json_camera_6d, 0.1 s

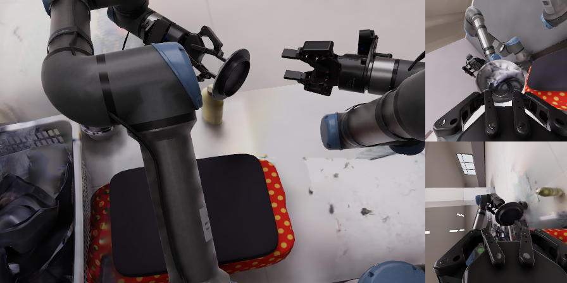R 158 -165 998, -92 -19 35, 20 56 80, 60. L 24 -163 1074, 81 53 -24, -47 84 26, 38. Camera 1213, 0 -51 -86
{"right": {"position": [0.158, -0.165, 0.998], "rotation": [0.350, -0.805, 0.478, 0.196, 0.562, 0.803], "gripper": 0.060}, "left": {"position": [0.024, -0.163, 1.074], "rotation": [-0.343, 0.099, -0.934, -0.469, 0.844, 0.262], "gripper": 0.038}}

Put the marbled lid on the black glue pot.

{"right": {"position": [0.158, -0.165, 0.998], "rotation": [0.350, -0.807, 0.476, 0.196, 0.560, 0.805], "gripper": 0.060}, "left": {"position": [0.020, -0.165, 1.073], "rotation": [-0.351, 0.149, -0.924, -0.479, 0.820, 0.314], "gripper": 0.000}}
